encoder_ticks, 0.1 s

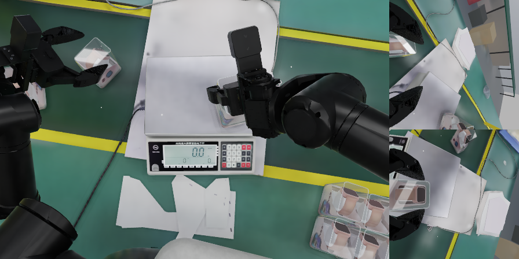R joints 71 -169 -68 -97 -138 29 -38, 451 128 243, 35 33 -88, 70 -72 1, 67. L joints 12 16 46 -133 -17 55 -81, 375 441 235, 75 -32 -58, -38 -92 0, 92. Camera 177 69 1008, 18 10 -98, 49 -87 0
2855,127,1278,948,479,2375,1611,67,2188,2225,2567,538,1852,2678,1131,92

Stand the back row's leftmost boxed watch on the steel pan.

2868,110,1276,968,485,2374,1613,26,2188,2225,2567,538,1852,2678,1131,92
